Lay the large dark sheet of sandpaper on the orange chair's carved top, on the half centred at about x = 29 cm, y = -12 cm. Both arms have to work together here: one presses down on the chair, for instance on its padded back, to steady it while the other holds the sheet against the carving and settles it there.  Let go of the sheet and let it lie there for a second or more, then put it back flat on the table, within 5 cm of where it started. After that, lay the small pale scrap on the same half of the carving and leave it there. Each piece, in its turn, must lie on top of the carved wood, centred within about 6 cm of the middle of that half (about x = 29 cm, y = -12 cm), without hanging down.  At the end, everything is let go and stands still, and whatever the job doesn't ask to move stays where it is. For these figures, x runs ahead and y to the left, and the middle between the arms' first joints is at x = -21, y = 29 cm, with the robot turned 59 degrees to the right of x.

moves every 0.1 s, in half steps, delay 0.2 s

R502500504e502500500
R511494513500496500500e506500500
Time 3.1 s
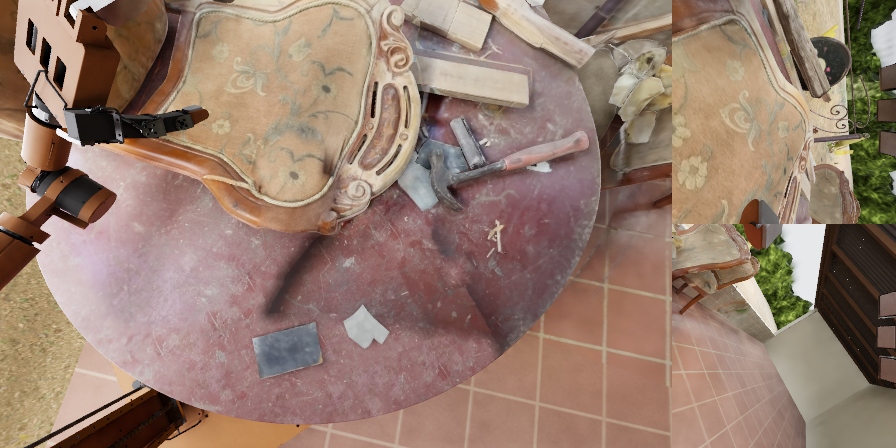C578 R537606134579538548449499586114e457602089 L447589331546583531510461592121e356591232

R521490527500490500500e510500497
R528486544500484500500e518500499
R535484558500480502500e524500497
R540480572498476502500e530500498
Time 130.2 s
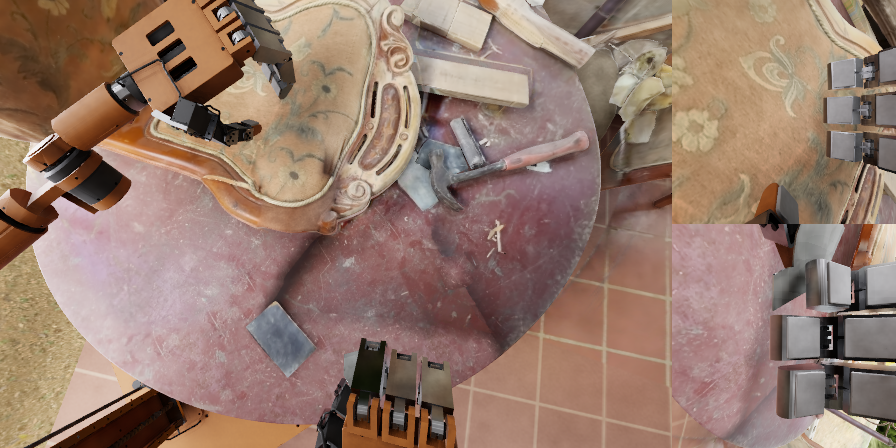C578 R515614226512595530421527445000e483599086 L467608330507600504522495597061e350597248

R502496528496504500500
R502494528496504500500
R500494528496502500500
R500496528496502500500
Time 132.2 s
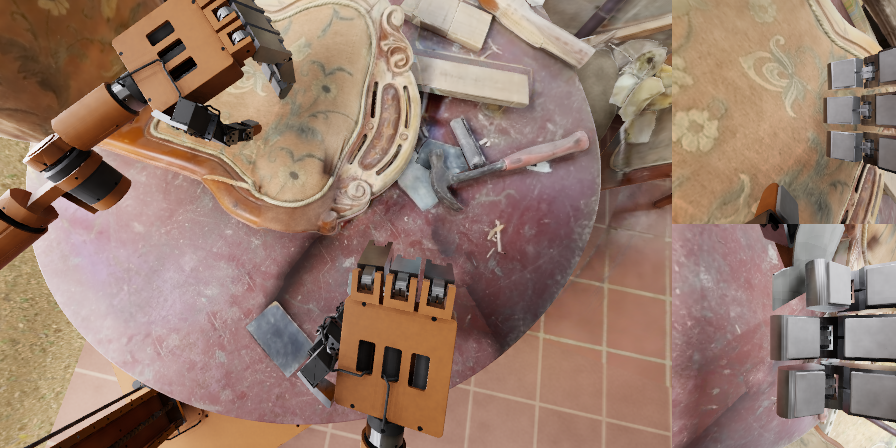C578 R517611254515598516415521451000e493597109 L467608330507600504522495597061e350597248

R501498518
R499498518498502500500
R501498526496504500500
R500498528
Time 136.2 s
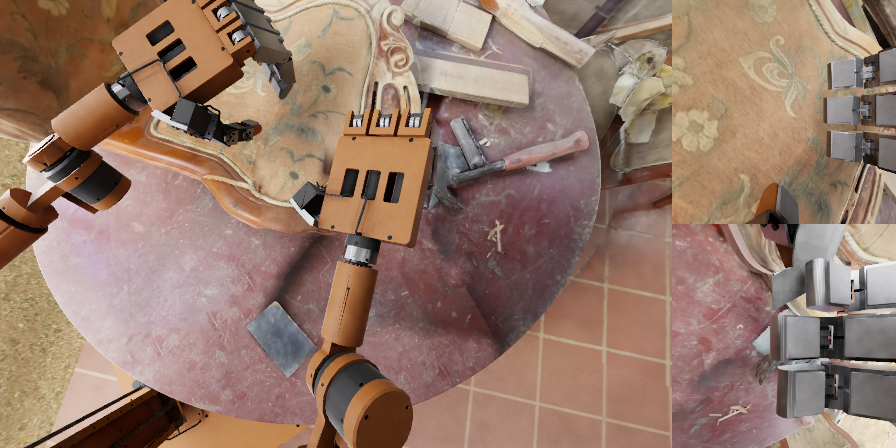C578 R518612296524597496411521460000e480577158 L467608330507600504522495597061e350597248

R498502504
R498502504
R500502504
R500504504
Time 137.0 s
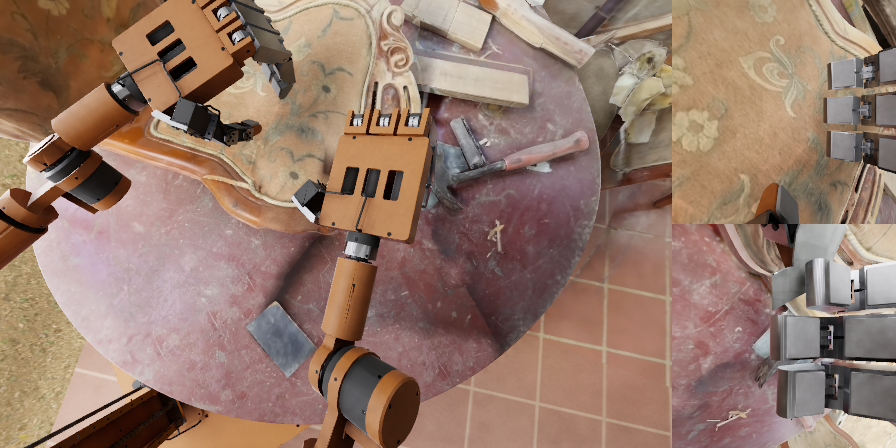C578 R519614297524597496411520460000e482576159 L467608330507600504522495597061e350597248

hold
hold
hold
hold
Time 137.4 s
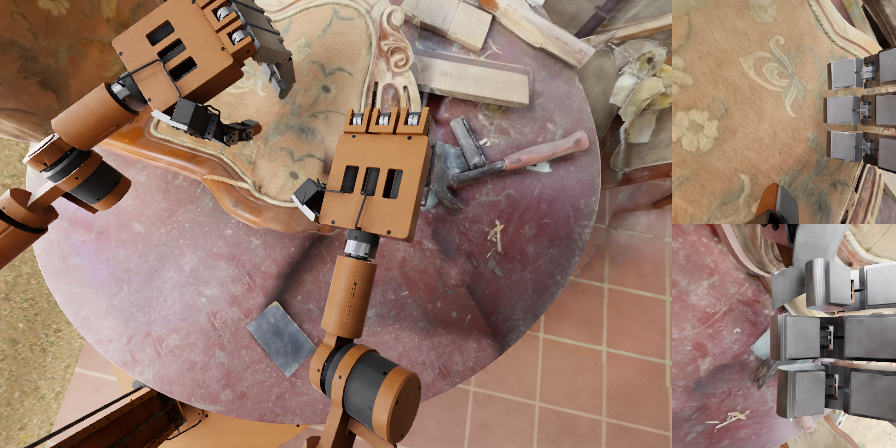C578 R518614298524597496411520460000e483575159 L467608330507600504522495597061e350597248

hold
R500502500
R500506500
R500506500
R500504502
R500504500
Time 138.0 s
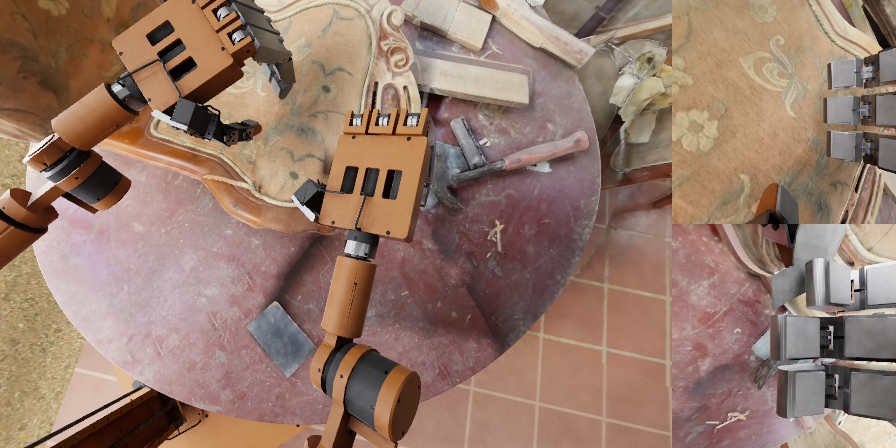C578 R518615298524597496411520460000e483575159 L467608330507600504522495597061e350597248

R500504500
R500504500
R500504500
R500504500
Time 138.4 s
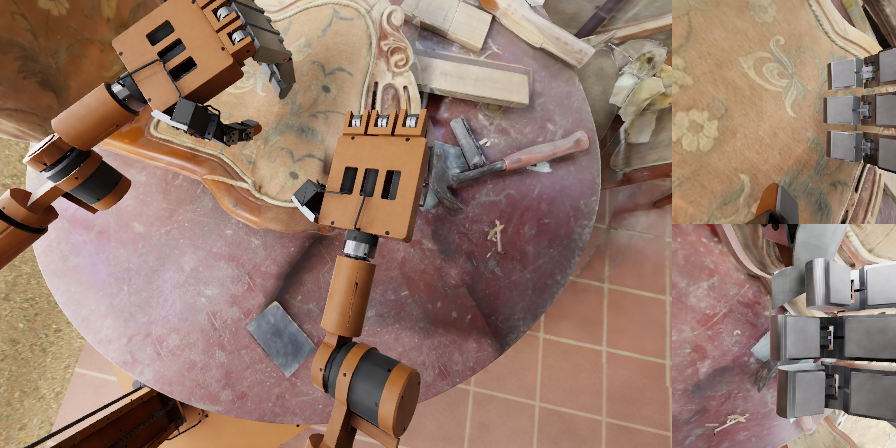C578 R518616298524597496411520460000e484574159 L467608330507600504522495597061e350597248

R500504500
R500504500
R500506500
R500504500
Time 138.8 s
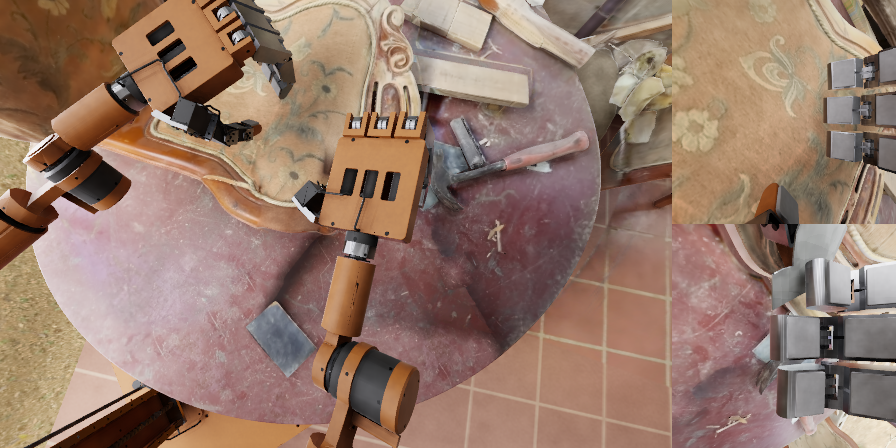C578 R518617298524597496411520460000e484574159 L467608330507600504522495597061e350597248

R500504500
R500504500
R500504500
R500504502
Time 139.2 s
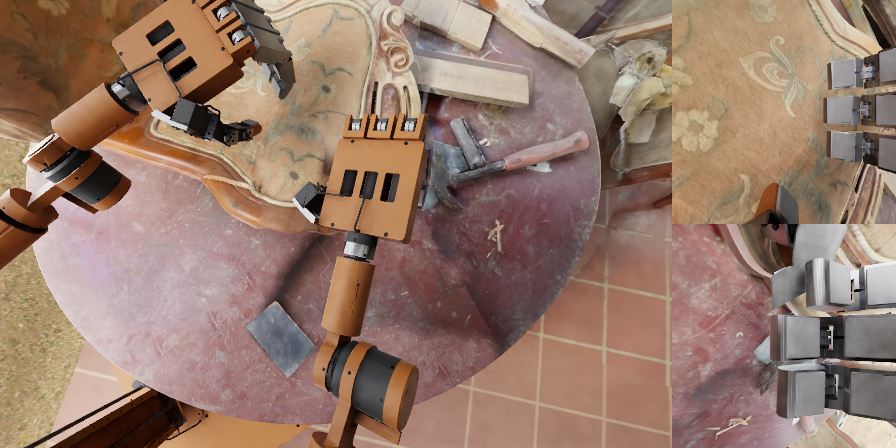C578 R518618298524597496411520460000e485574159 L467608330507600504522495597061e350597248

R502506502
R502504500
R500504502
R500506502
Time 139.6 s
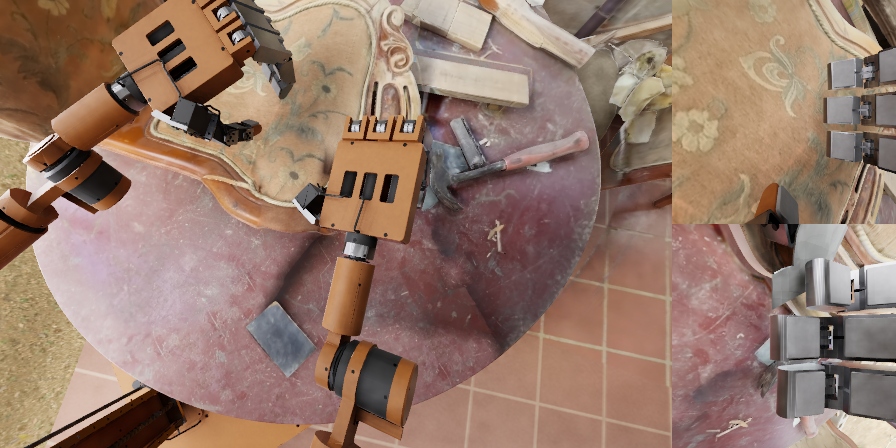C578 R518619298524597496411520459000e487573159 L467608330507600504522495597061e350597248

R502504498
R500500500
hold
hold
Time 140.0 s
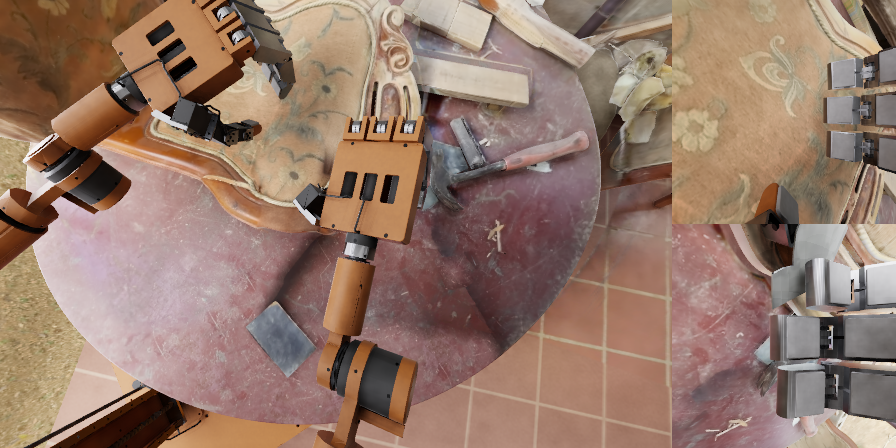C578 R518619298524597496411521459000e487573159 L467608330507600504522495597061e350597248

hold
R500496500500500500514
R500490500500500500514
R500492500500500500518
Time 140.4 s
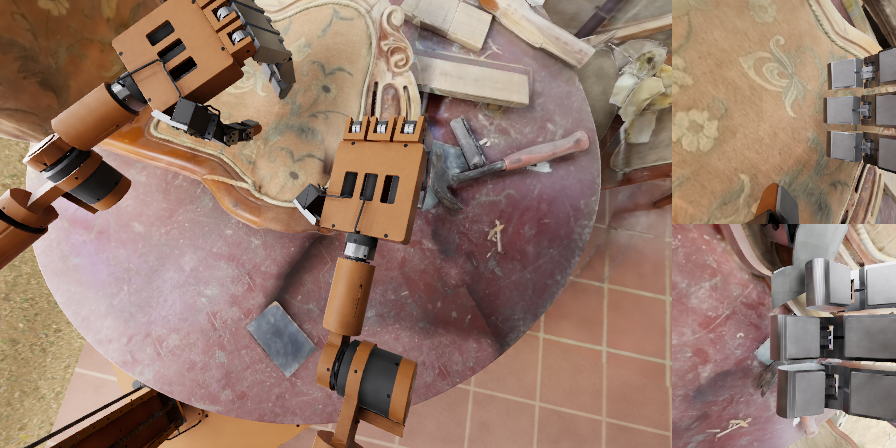C578 R519618298524597496411521460004e487573159 L467608330507600504522495597061e350597248

R500496500500500500510
R500498500500500500512
R500498500500500500511
R500498498500500500508
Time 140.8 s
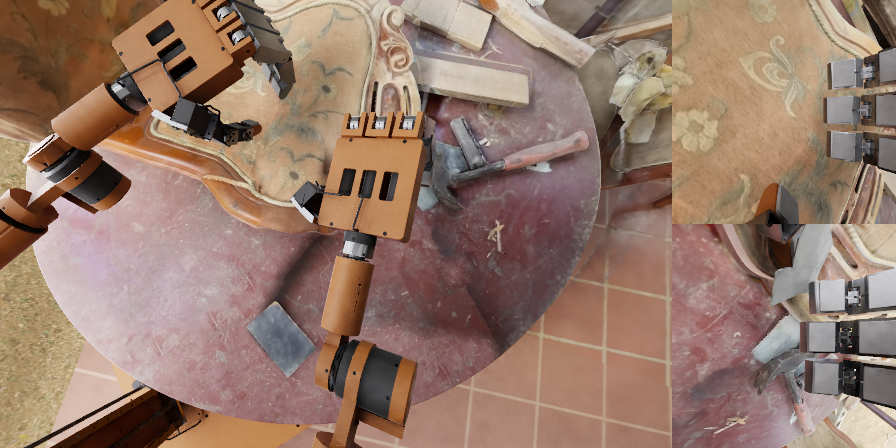C578 R518617298524597497411521459031e488574159 L467608330507600504522495597061e350597248

R498498496500500500506
R498498496
R498498496
R500498496
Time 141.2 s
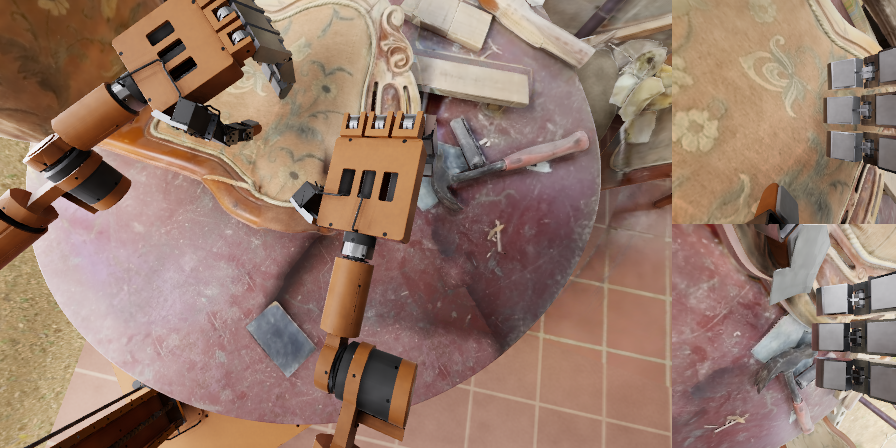C578 R518616298524597497411521459042e488574158 L467608330507600504522495597061e350597248

hold
hold
hold
hold
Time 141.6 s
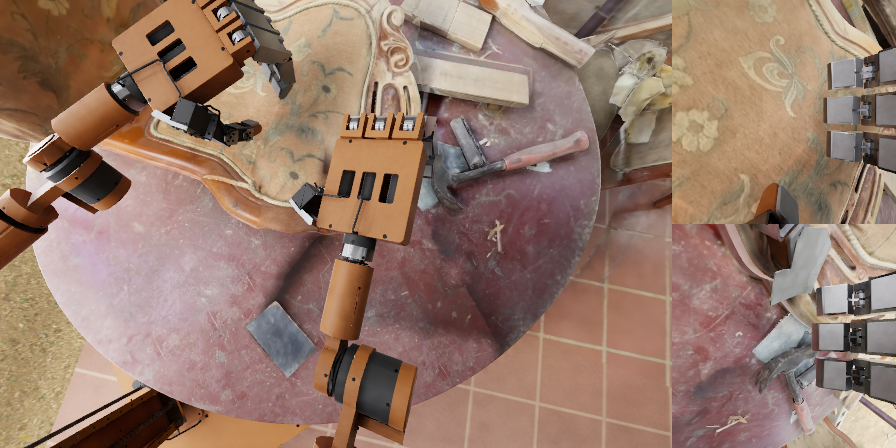C578 R517616297524597497411521459042e489575157 L467608330507600504522495597061e350597248

R502494506498500500509
R501486510498500500509
R500484506498500500509
R498484504500500500508
R496488496500500500509
R491490489500500500509
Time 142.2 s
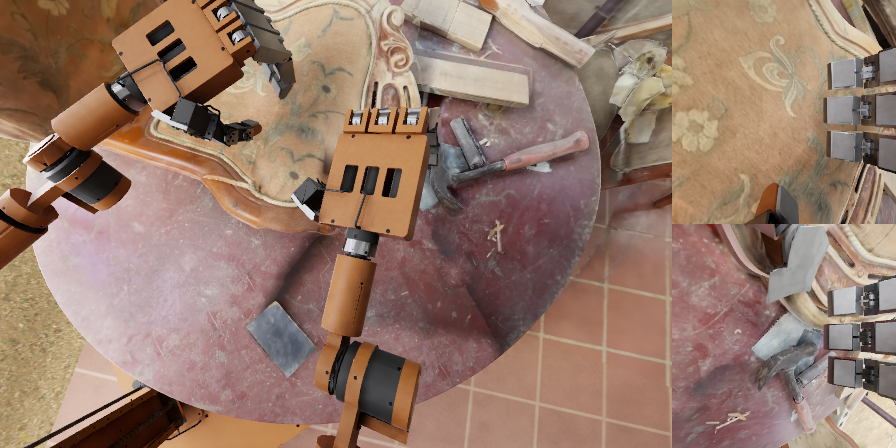C578 R518614298524597495411520459058e489574158 L467608330507600504522495597061e350597248

R489494483502500500510
R489498479504500498510
R491498475506500498511
R489496473506500498509
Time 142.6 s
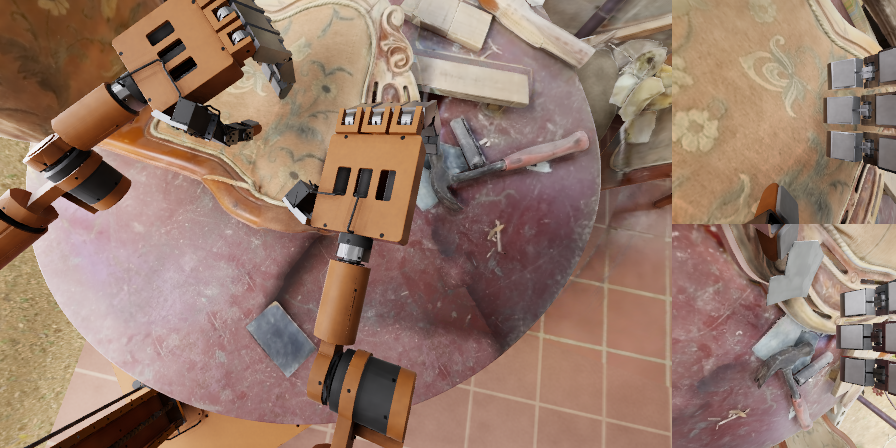C578 R516612296524597496411521459075e489577155 L467608330507600504522495597061e350597248

R491498477506502498500
R491494479506500502505
R491490479504496506505
R497494484
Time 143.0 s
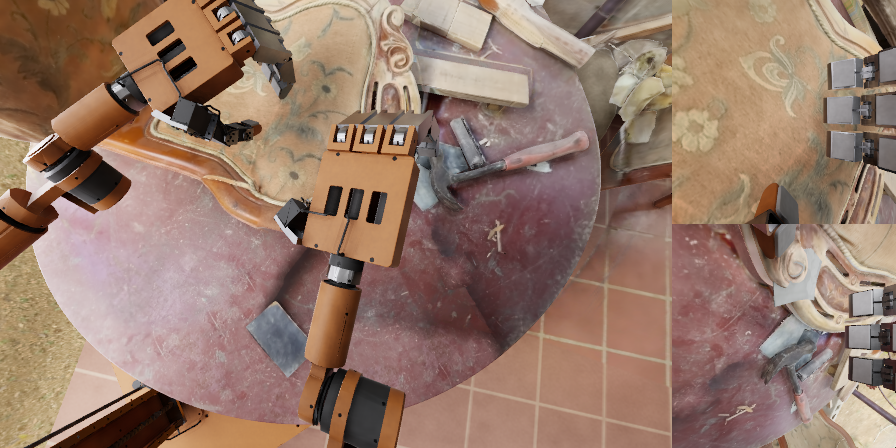C578 R514611291526597501411524461086e487583148 L467608330507600504522495597061e350597248

R497492482504498502508
R495490478504496504508
R495488476504496506500
R497486474504496504500
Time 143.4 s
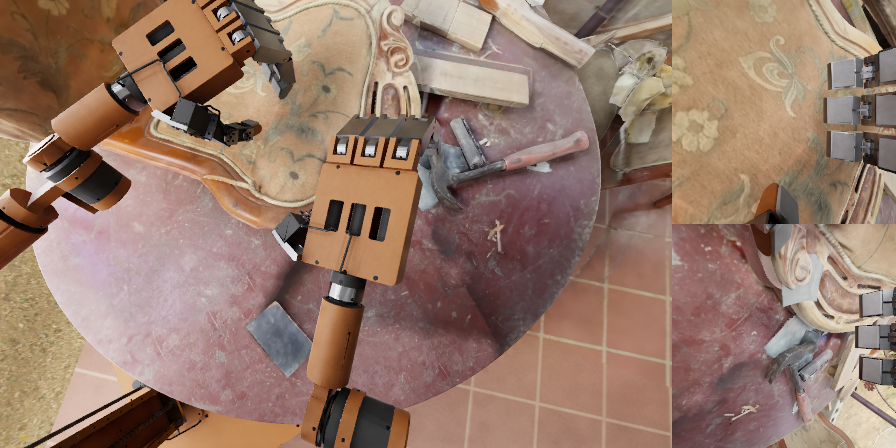C578 R513609287523597503411522459096e490586143 L467608330507600504522495597061e350597248

R497490476504498504500
R501492478504498504500
R501490476502496504500
R503490474502496504500
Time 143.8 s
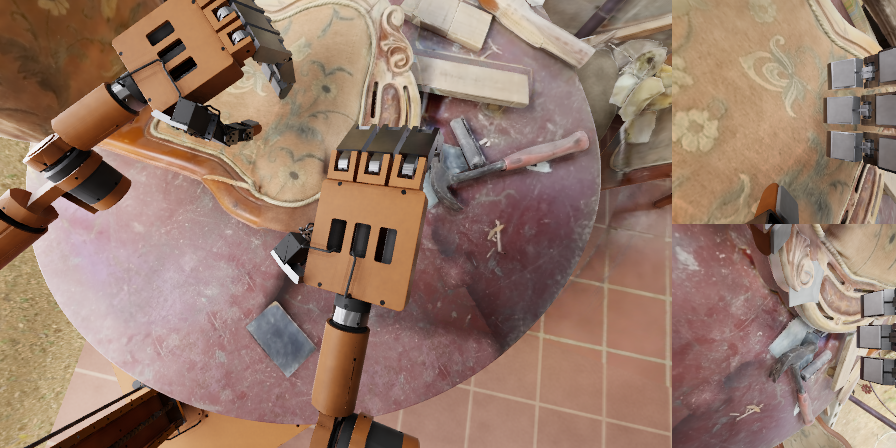C578 R512607282519598507412520458096e494588137 L467608330507600504522495597061e350597248

R505492474
R501490476502498504500
R501494486
R503496488502498502500
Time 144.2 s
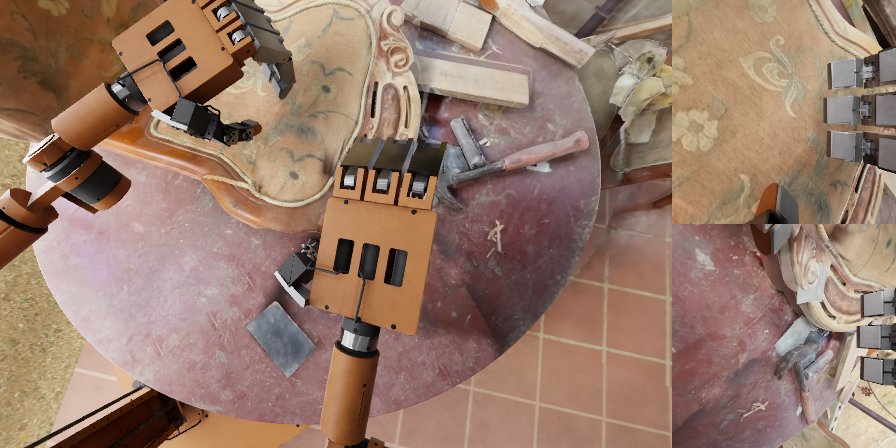C578 R512604277516598509412518456096e498589131 L467608330507600504522495597061e350597248

R505494484
R503494482502498502500
R503496484
R505496486502498502500
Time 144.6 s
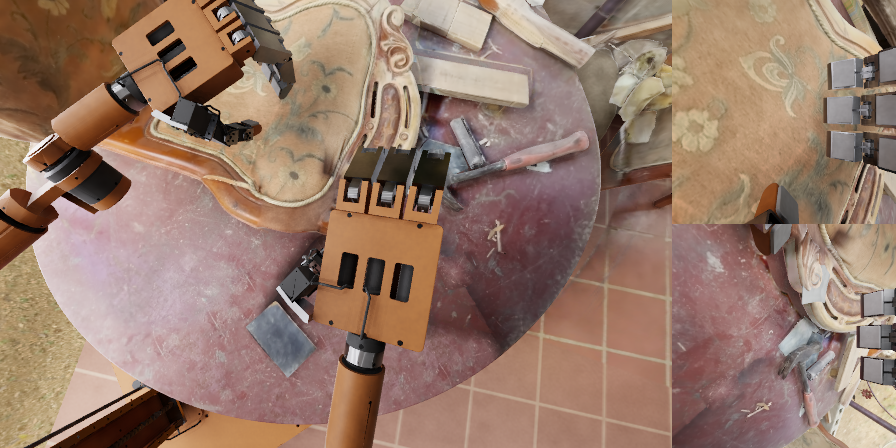C578 R513604273514599510412517455096e500589128 L467608330507600504522495597061e350597248

R503496488
R503498490
R503496490500498502500
R500496492
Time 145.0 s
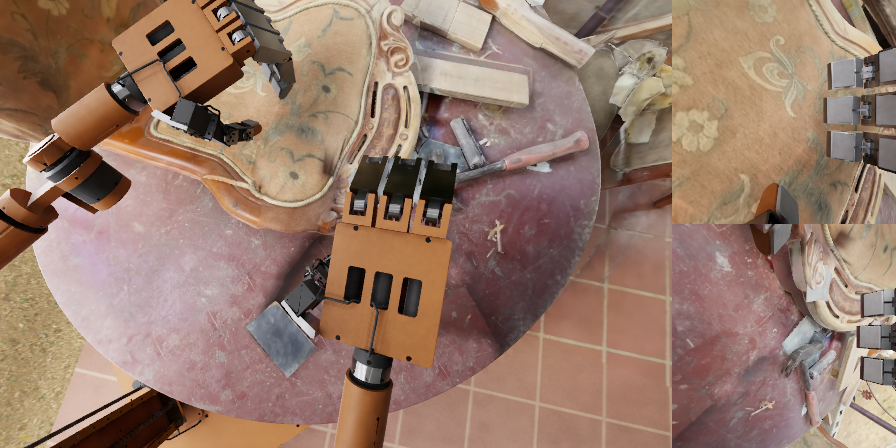C578 R513603270513599511413516454096e502589124 L467608330507600504522495597061e350597248

R502498492
R500498494
R500498494502498502505
R500498494502498502505
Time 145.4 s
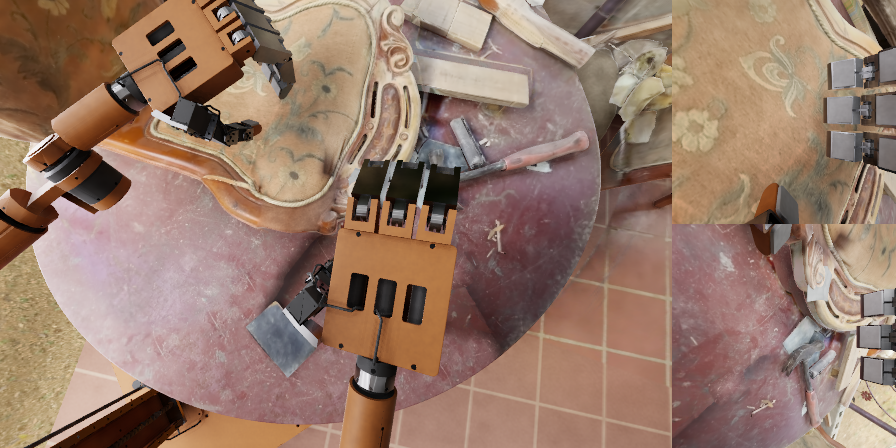C578 R514602269512599511413516453096e504589123 L467608330507600504522495597061e350597248

R502498494
R502496496
R500498496
R500498496
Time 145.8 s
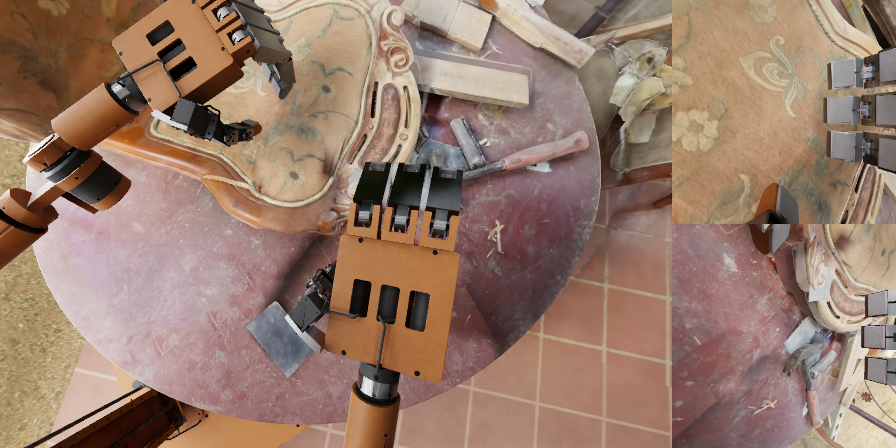C578 R514602268511599511413515453100e505589121 L467608330507600504522495597061e350597248

R502498496
R502498496502498502500
R500500496
R502498496
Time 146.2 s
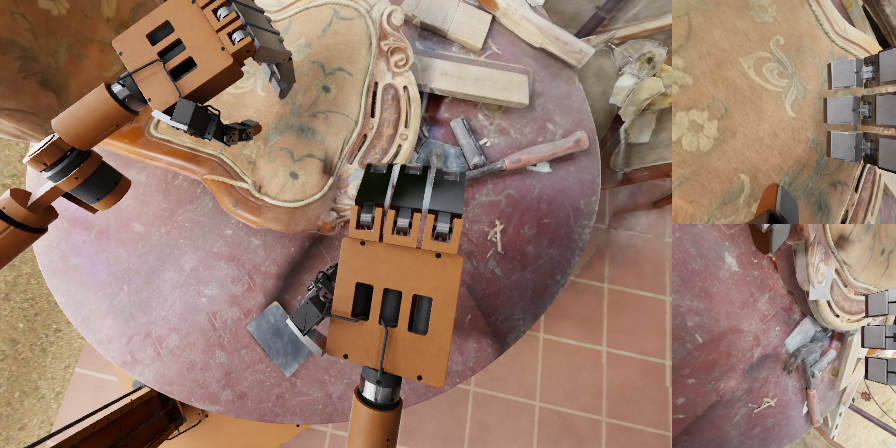C578 R514602267511599512413515452100e505589120 L467608330507600504522495597061e350597248

R502498494
R500498494
R500498496
hold
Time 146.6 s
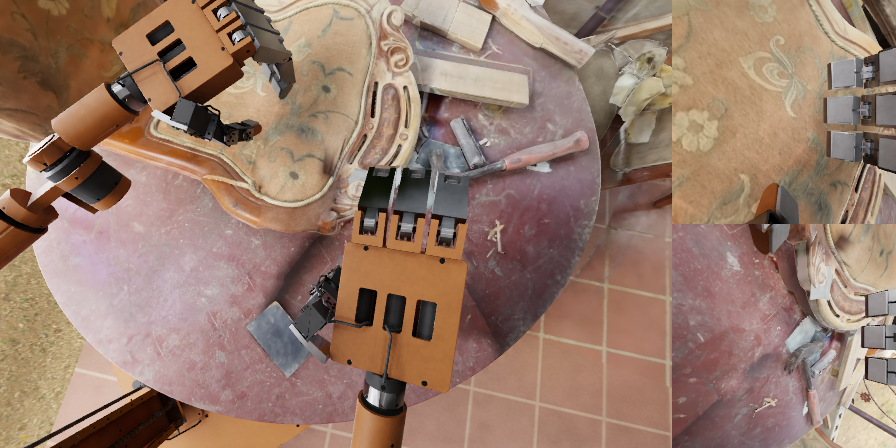C578 R515602266510599512414515452100e506588119 L467608330507600504522495597061e350597248

hold
hold
hold
hold
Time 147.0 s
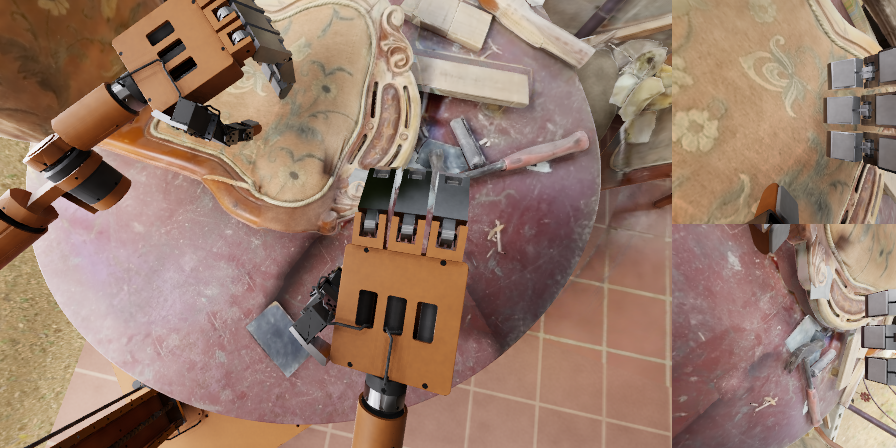C578 R515601265510599512414515452100e507588119 L467608330507600504522495597061e350597248

hold
hold
hold
hold
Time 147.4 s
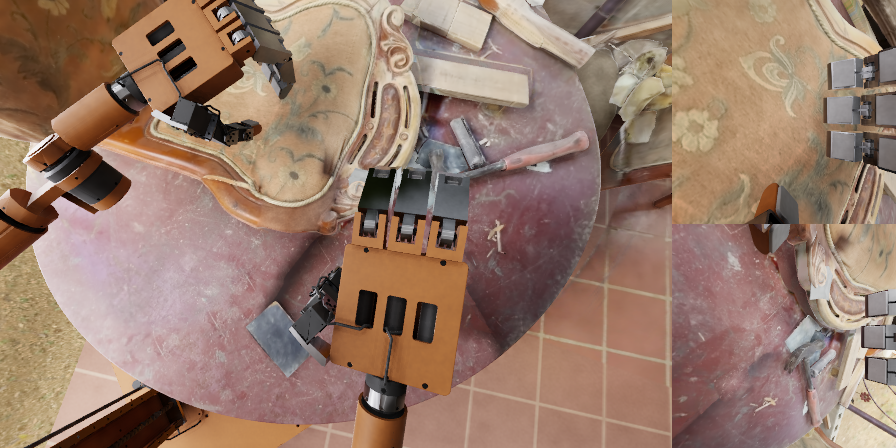C578 R515601265510599512414515452100e507588119 L467608330507600504522495597061e350597248

hold
hold
hold
hold
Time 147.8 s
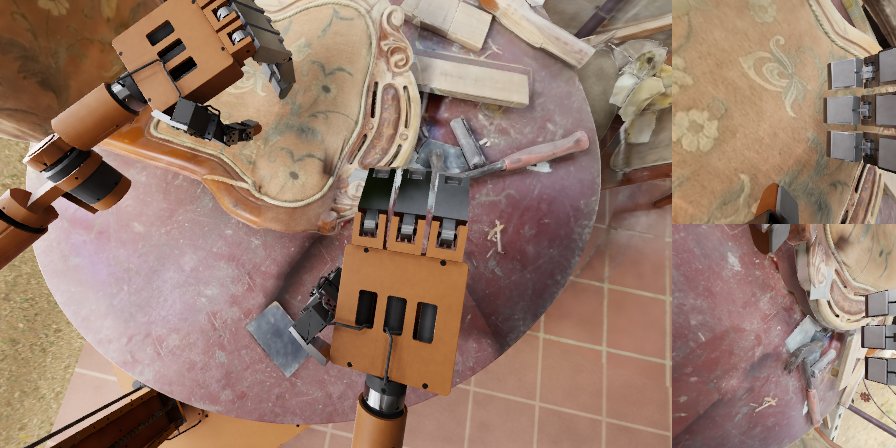C578 R515601265510599512414515452100e507588119 L467608330507600504522495597061e350597248

hold
hold
hold
hold
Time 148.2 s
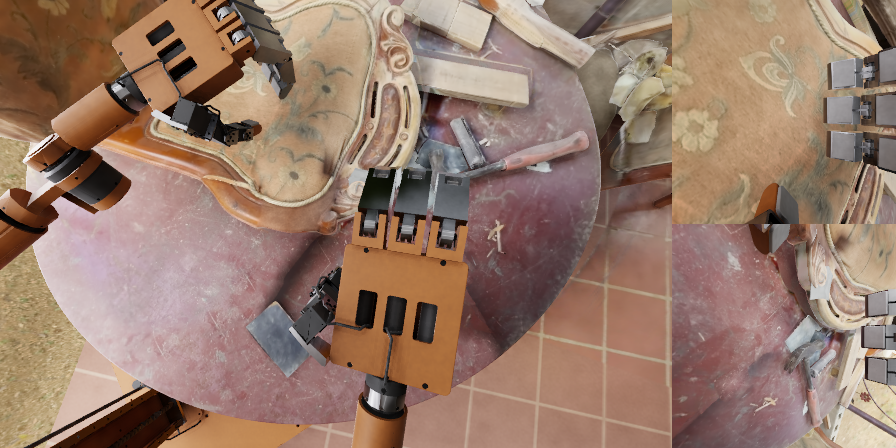C578 R515601265510599512414515452100e507588119 L467608330507600504522495597061e350597248

done
